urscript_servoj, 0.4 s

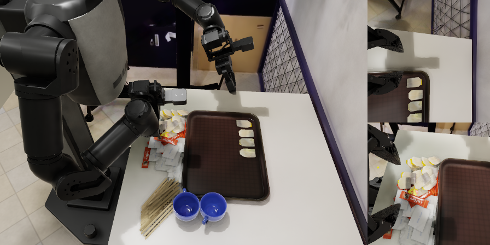R joints -1 -26 43 -129 -114 45 -88, 184 23 92, 7 32 -94, 14 -94 -31, 92. L joints -50 57 -64 -108 120 33 65, 474 224 123, 42 2 -91, 3 -100 0, 47. Camera 360 -681 886, -7 67 -74, 99 11 0
servoj([-0.0218, -0.4464, 0.7423, -2.2451, -1.9873, 0.7813, -1.5334]) # right
rq_move(0) # right
servoj([-0.8769, 0.9976, -1.1233, -1.8858, 2.1027, 0.5702, 1.1373]) # left
rq_move(125) # left

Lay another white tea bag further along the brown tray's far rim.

servoj([-0.0924, -0.4768, 0.8215, -2.2297, -2.0189, 0.7263, -1.5213]) # right
